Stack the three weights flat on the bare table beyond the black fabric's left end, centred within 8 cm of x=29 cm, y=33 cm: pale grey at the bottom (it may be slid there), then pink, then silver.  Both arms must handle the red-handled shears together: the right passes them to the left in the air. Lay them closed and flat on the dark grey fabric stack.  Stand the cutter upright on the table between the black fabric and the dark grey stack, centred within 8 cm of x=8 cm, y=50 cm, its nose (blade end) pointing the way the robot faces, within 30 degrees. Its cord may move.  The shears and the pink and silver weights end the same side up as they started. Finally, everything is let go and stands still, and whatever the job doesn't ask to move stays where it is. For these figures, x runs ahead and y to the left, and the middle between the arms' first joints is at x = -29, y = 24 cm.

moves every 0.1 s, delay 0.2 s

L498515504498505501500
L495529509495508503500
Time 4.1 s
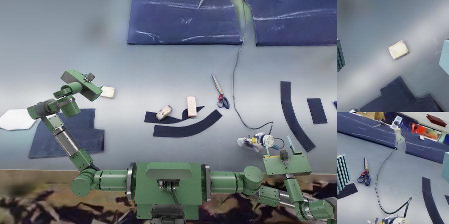C574 R616714284503534594595469508086e684731211 L407718357503583556576534445086e345717317

L493547513492512504500e479524488
L492559516491517505500e476529484
L489563517490517506500
L491564517489517506500
L490565517489517506500
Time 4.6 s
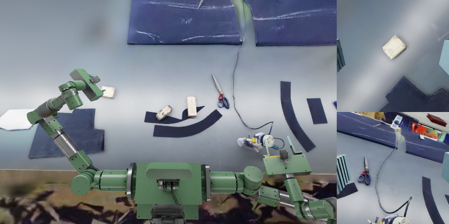C574 R616714284503535594595469508086e684731211 L405743363509590542552531421086e339729314

L490564517490517505500
L490564517490517505500
L491564516489517506500
L491564516489517507500
L491564517490517506500
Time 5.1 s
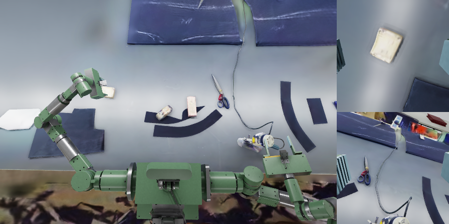C574 R616714284503534594595469508086e684731211 L400777373509598520517518403086e338745313

L491560516491517506500
L491558514491516506500
L494542511493511504500
L496527507495506503500
L497512504498502502500
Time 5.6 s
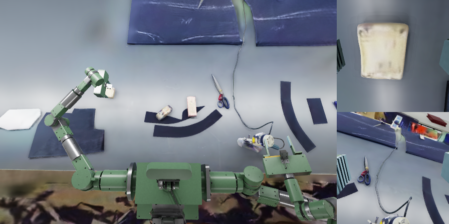C574 R616714284503534594595469508086e684731211 L397809380502600501485501401086e344754316

L498503501
L497500501
L497500501
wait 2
L492505506
L485510511
L488514509
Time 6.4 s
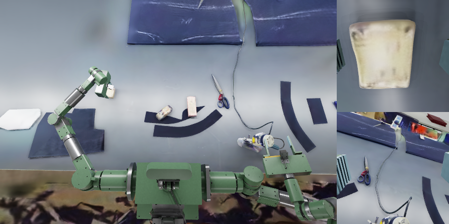C574 R616714284503534594595469508086e684731211 L396812382501600500482500402086e346756318

L493515505500500500500
L496516502
L499517500
L499517500
L499516500
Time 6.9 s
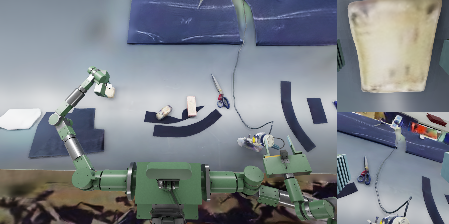C574 R616714284503534594595469508086e684731211 L393819385501600500482501402086e346758317

L499509500500500500460
L500502500500500500460
L500500500500500500460
L499500500500500500460
L499500500500500500460
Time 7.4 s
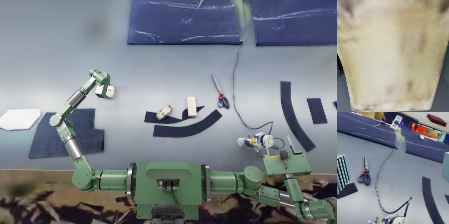C574 R616714284503534594595469508086e684731211 L392824385501600500482500402075e346760317

L499490500
L500479500
L500478500
L500479502
L500489501
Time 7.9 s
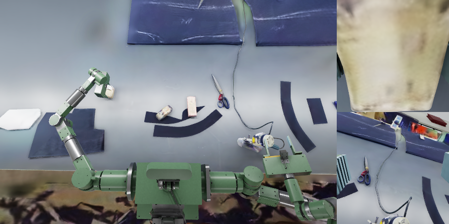C574 R616714284503534594595469508086e684731211 L392819385501600499482499402075e346758317

L500496501
hold
hold
R491507509497501501500 L513500500500492500490
R482515518494501502500 L526500500500484500490
R472525528489502502500 L543500501500476500490
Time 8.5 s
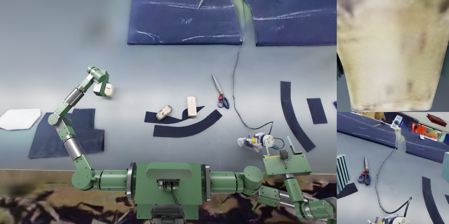C574 R614714285503535594595470508086e682724209 L393816385500600499489499401075e349757319

R465530536487503503500 L553500501500469500490
R463532538486503502500 L557500501500468500490
R462534538485503502500 L558500502500468500490
R462536538485503503500 L557500501500468500490
R462535538485503502500 L558500501500468500490
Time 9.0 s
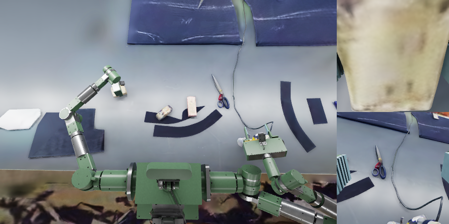C574 R596729303504555584597479509086e664687204 L420816385500600499545499411075e364758327

R462537538485502502500 L558500501500467500490
R464538536485502502500 L558499501501467500490
R464541535485502503500 L558499501501468500490
R465542534485503503500e445478581 L558500501500468500490
R466545532488502502500e446488577 L557500500500468500490
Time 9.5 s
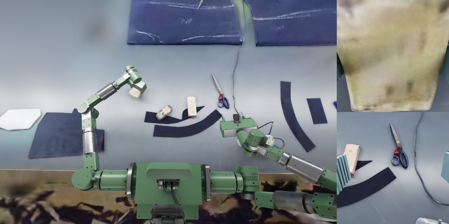C574 R576748324504575566599488508086e631649236 L451816386500600500590500457075e388759334

R468546531491502501500 L556499500500469500490
R469549529491501501500 L541505500500478500490
R470551528492501502500 L527510500500486500490
R472553527492501502500 L513516499500493500490
R473553525492501501500 L504520499
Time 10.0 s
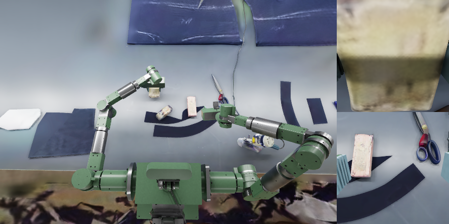C574 R558772341503586552600494505086e606649275 L475818386500600500600500504075e409758336

R473554525492501501500 L500516500
R473554525491501502500 L500509500
R474551524492502502500 L500504500
R475549522493502502500
R482537514494501501500
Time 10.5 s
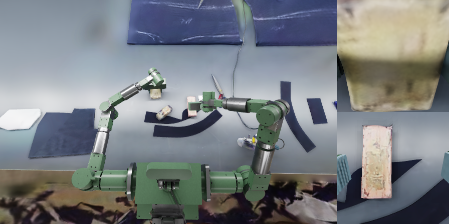C574 R544799356501592539600498503086e592665304 L475823386500600500600500505075e411761335

R489524510496501501500
R495512504
R499503501
hold
hold
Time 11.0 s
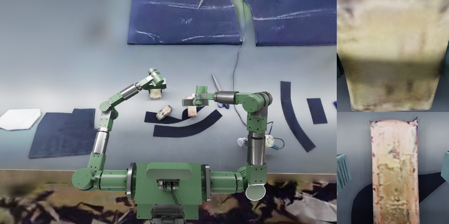C574 R539810361500594533600500502086e588678315 L475823386500600500600500505075e411761335

R500505492 L500500500500500500514
R501510484500498500500 L500500500500500500511
R501513489 L501500500500500500507
R500514496
R500515498 L500485500
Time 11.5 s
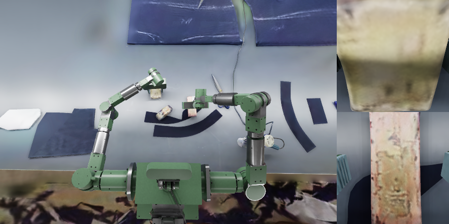C574 R539814357499594533600500504086e586678316 L476823387500600500600500506087e411760336

R500516499 L500470500
R500515500 L487461494501503499500
R500514500 L473458487503505499500
R500508500500500500460 L459466481504507500500
R499502500500500500460 L449475478504508500500
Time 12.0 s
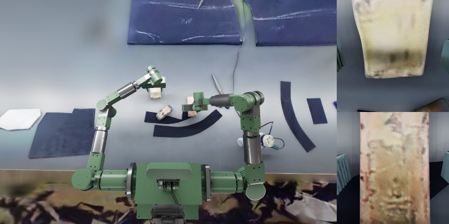C574 R539822356499594533600500504086e582681318 L471809383501600502600499501086e402757336

R500500500500500500460 L446477477504509499500
R500500500500500500460 L447477477505509499500
R499500500500500500460 L447478477505508500500
R500500500500500500460 L446478476505509500500
R500490500 L450479477504509500500
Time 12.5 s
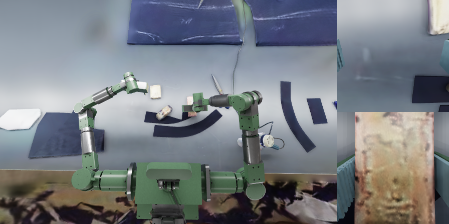C574 R539823356499594533600499504059e582682318 L444795371503599511599499484086e373756331

R500479500 L453480478504508500500
R500472501e518486491 L465485484503505499500
R500470502e519486490 L477491490502503499500
R500475501 L489496495
R500480501 L497499499
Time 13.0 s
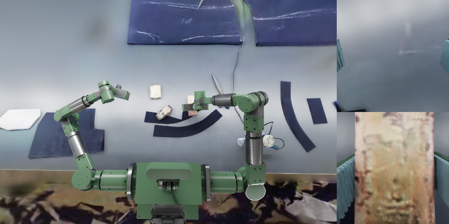C574 R539814355500595533600499504059e585678316 L423786362505598517596500472086e353755323

R500489501
R500497501
hold
hold
R485499507
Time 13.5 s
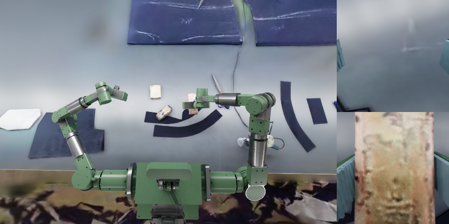C574 R539808355499595533600499504059e587676314 L421786361506598517596500471086e351755321

R471499515
R455500521
R444501527
R439501529
R440501527500499500490
R440502526
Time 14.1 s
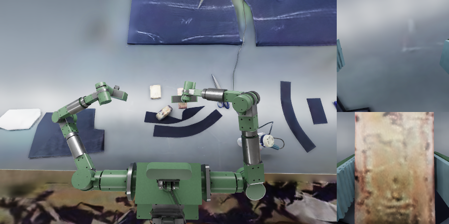C574 R515807368500594533600499504058e575686319 L421786361506598517596500471086e351755321

R440502526e461544510
R441502526499499500490e460548507
R442502525
R456508517
R470515510
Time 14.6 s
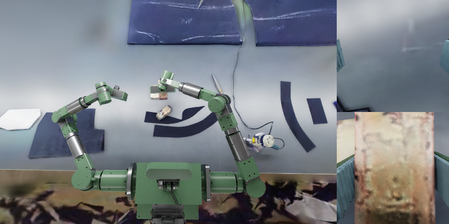C574 R484807385500595533600499505058e555707323 L421786361506598517596500471086e351755321

R486519503
R495522500
R499516500
R500509500
R500504500
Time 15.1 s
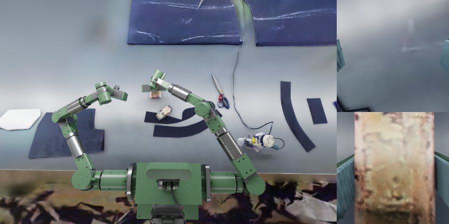C574 R476816387499595532600499506058e544720322 L421786361506598517596500471086e351755321

hold
hold
hold
R500500500500499500522
R500500500500499500522
R500500500500500500515
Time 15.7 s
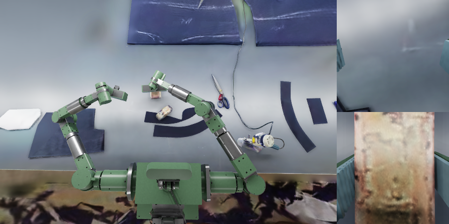C574 R476817387499595533600499506065e544721322 L421786361506598517596500471086e351755321

hold
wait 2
R500486497
R500471495
R515465495
R531465495
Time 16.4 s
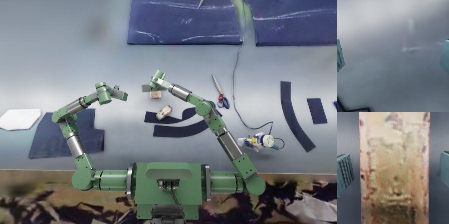C574 R476811386499594533600499506080e549717323 L421786361506598517596500471086e351755321

R547479497e552470512
R559492500e561478513
R563498501 L513504498500503500500e505497504
R563498501 L526509496501506500500e512499508
R563498501 L541513493502509500500
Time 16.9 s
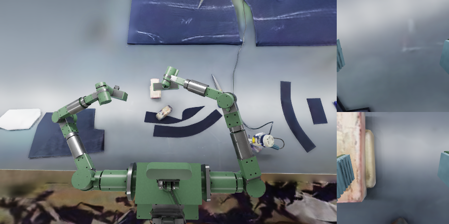C574 R501802384499595532600499506080e571702326 L423787361506598517595500470086e353755323

R563500499 L552516491502511499500
R563502499499501500482 L557518491501512499500
R562503500498501500482 L558518490501512499500
R562505499494501500494 L558518490502512499500
R562507497490501500500 L557518490502512499500
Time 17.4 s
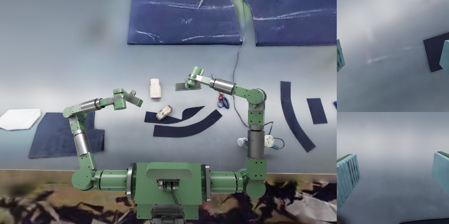C574 R534803383499595531600499506064e599696325 L450795356511598518587499451086e368758329

R562509497488502500500 L558518490501512498500
R560512496488502500500 L558518490501512499500
R560513495488502499500 L555517490502512499500
R560512495488502499500 L552516490502511499500
R557512496489502500500 L537512493501507499500
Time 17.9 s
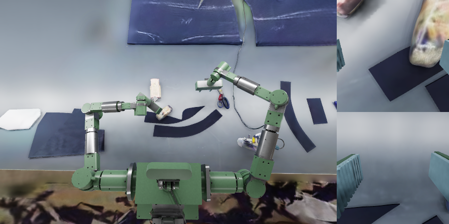C574 R566807380500599511600499505063e622701322 L481804351517597518574500433086e389762334

R553512496490501500500 L524507495500505499500
R539508497492501500500 L511503498
R526505498495501500500 L503501500
R512503498
R502501499
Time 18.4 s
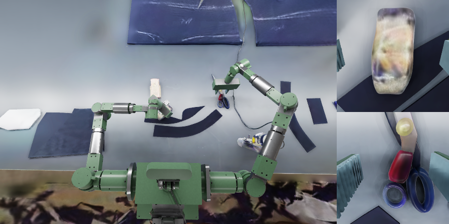C574 R590812378501600494600500504063e634708319 L493808348520596517568499427086e399764335

hold
hold
L499507498500502500500
L497515496500505500500
L498517497500503500500
L499516499
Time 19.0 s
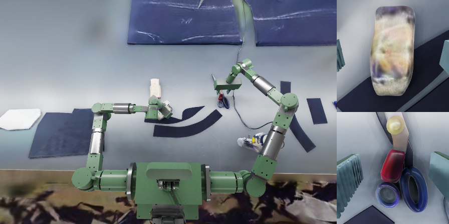C574 R591813378500600494600500504063e635709319 L492811348520596517565499424086e399765334

L499516500
L499516500
L500516500
L500515500
L500508499500500500460
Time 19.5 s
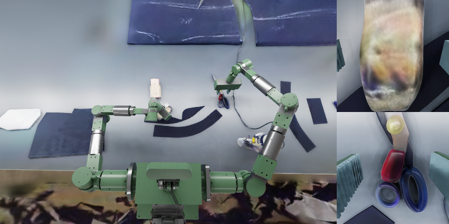C574 R591813378500600494600500504063e635709319 L492819347521596517565499424086e397770333

L500502500500500500460
L500500500500500500460
L500500500500500500460
L500500500500500500460
L500500500500500500460
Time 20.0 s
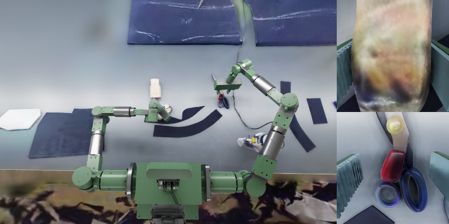C574 R591813378500600494600500504063e635709319 L492822347520596517565500424053e397771332

hold
L500486500
L500473500
L500466501
L501462501
L501467501
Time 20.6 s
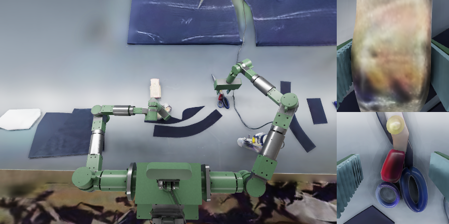C574 R591813378500600494600500504063e635709319 L491814347519597516565499424053e397767334

L501472501
L501486500
L501496501
hold
hold
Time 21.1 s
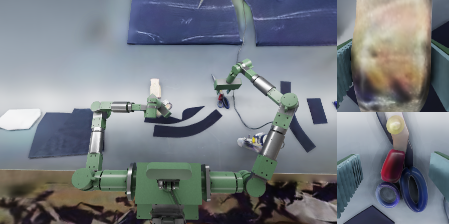C574 R591813378500600494600500504063e634709320 L491803347519597516565500424053e399760336

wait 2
R501504497494499499500 L496499510500493500490
R501507494488498499500 L491499521500486500490
R500509494486498499500 L486500534500479500490
R500509495486498499500 L483500541500473500490
R499513496492499500500 L481499545500470500490
R499517497 L481499546500470500490
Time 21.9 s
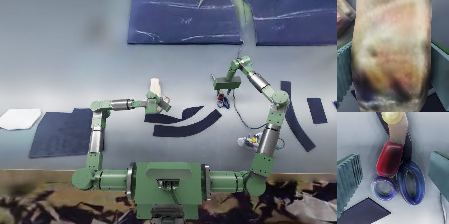C574 R592815376503597475600499507063e628716324 L486803360513597521585500447053e399759336

R500518499 L481500545500471501490
R500517500 L481500544500471501490
R500510500500500500460 L486503533501477500490
R500502500500500500460 L490506523501484500490
R500500500500500500460 L495512512500492500490
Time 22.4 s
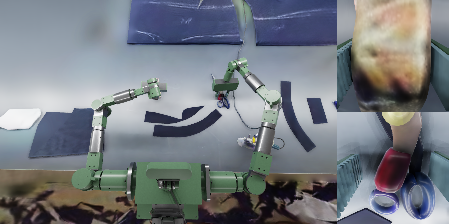C574 R591823375502596473600500507054e625721327 L477803382501597525600500495053e401757337

R500500500500500500460 L499516504
R500500500500500500460 L500514501
R500500500500500500460 L500509500
R500484500 L500504500
R500467500
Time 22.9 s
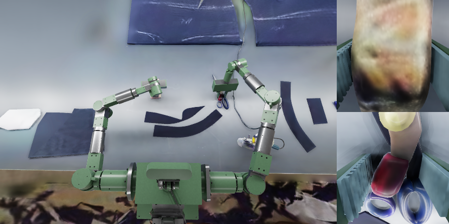C574 R591824375502596473600500507043e625720326 L476809387498597526600500506053e403758336

R500464500
R500467500
R500482500
R500496501
hold
